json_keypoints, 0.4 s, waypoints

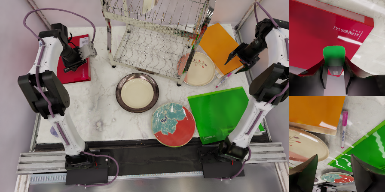R 414 -416 95, 1 10 -99, -78 -62 -7, 61. L 456 392 78, 15 -8 -99, -93 -35 -11, 26. Camera 7 53 815, 35 -2 -94, -4 -100 1
{"right": {"points": [413.1, -428.7, 214.2, 446.1, -390.9, 97.8, 382.3, -441.3, 91.9]}, "left": {"points": [438.3, 402.7, 196.4, 434.6, 384.5, 75.6, 477.6, 400.5, 80.7]}}

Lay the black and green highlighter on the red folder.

{"right": {"points": [409.8, -431.6, 205.1, 436.4, -393.6, 87.1, 372.6, -444.9, 84.6]}, "left": {"points": [459.9, 421.3, 153.2, 449.2, 431.0, 33.7, 469.2, 431.2, 33.6]}}
